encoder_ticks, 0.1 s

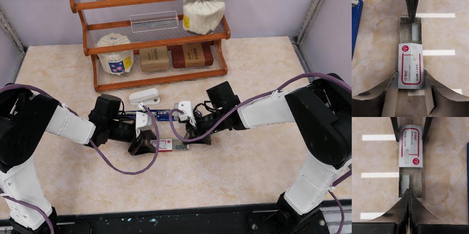R joints 27 99 42 1 -47 -47, 258 -58 33, 1 83 -57, 100 -2 -2, 0. L joints -27 107 38 24 55 39, 261 34 21, -2 -91 -40, -100 1 2, 38. Camera -128 -8 745, 56 -3 -83, -6 -100 0
2353,3169,2525,2054,1516,1509,0,1740,3270,2483,2323,2675,2489,38

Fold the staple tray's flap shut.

2356,3177,2526,2061,1523,1518,0,1740,3270,2483,2323,2675,2489,36
